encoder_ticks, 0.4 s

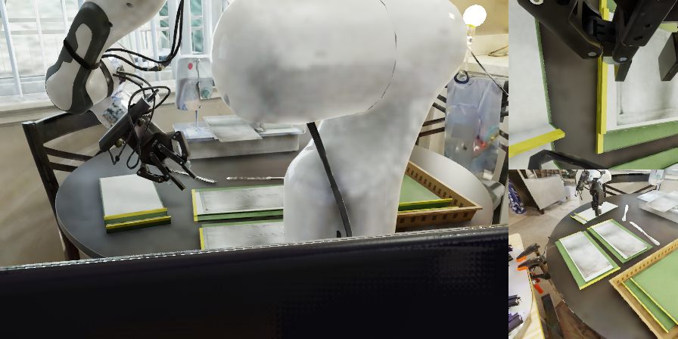R joints 25 56 3 -74 -28 90 44, 555 150 64, -32 -66 -68, 4 -73 69, 30. Camera -407 143 433, 93 -14 -34, -15 -99 0
2336,2684,2077,1201,1733,3072,2550,30

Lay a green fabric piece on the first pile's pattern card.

2276,2486,2068,949,1753,3238,2705,27
